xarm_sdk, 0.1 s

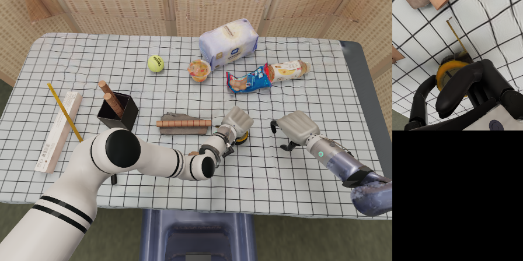R 369 -262 86, -10 26 -96, 93 37 0, 44, tips -9 87 125, -20 125 145, -22 77 84, -37 81 73, -51 82 59. L 397 -138 41, -16 -21 -96, 81 -58 -1, 72, tips -1 76 137, 14 141 149, 16 79 82, 31 83 70, 47 86 60. Camera 142 7 739, 36 1 -93, 1 -100 -1
right.set_servo_cartesian([369.2, -262.0, 85.8, 179.8, -16.0, 111.8])
right.set_gripper_position(371)
right.move_thumb(-8.5, 86.9, 125.2)
right.move_index(-20.2, 125.1, 145.3)
right.move_middle(-21.6, 76.9, 84.5)
right.move_ring(-37.2, 81.5, 73.1)
right.move_little(-51.0, 81.7, 58.8)
left.set_servo_cartesian([397.3, -137.7, 40.9, -179.4, 15.2, 54.7])
left.set_gripper_position(603)
left.move_thumb(-1.0, 76.4, 137.1)
left.move_index(14.1, 140.7, 149.3)
left.move_middle(16.0, 79.3, 81.7)
left.move_ring(31.4, 83.4, 70.3)
left.move_little(47.1, 86.4, 59.8)

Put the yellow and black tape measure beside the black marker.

right.set_servo_cartesian([369.3, -262.1, 86.0, 179.7, -16.1, 111.9])
right.set_gripper_position(420)
right.move_thumb(-8.5, 87.1, 125.0)
right.move_index(-20.2, 124.6, 145.1)
left.set_servo_cartesian([377.3, -112.6, 71.2, -179.8, 15.0, 56.7])
left.set_gripper_position(227)
